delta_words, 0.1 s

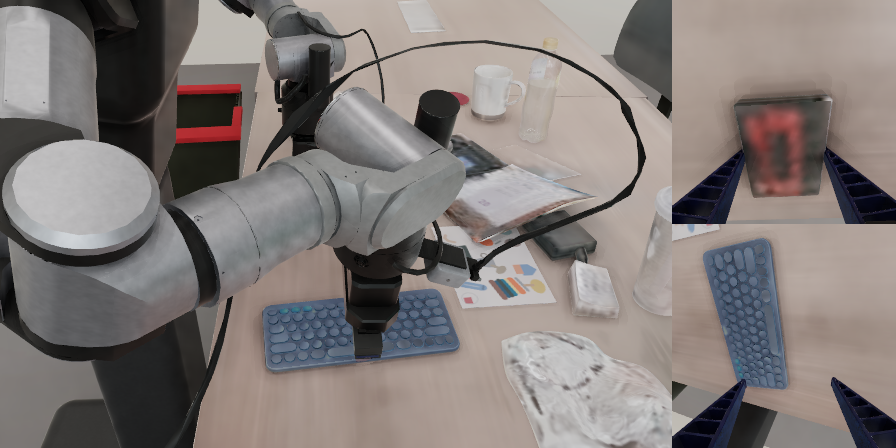R 22 523 541, -1 95 31, 4 31 -95, 86. L -62 632 982, 0 100 0, 2 0 -100, 78. Camera 647, -1 57 82, 100 1 0

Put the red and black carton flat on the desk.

R tipaway 0 close 1 L right 0 tipaway 0 close 15
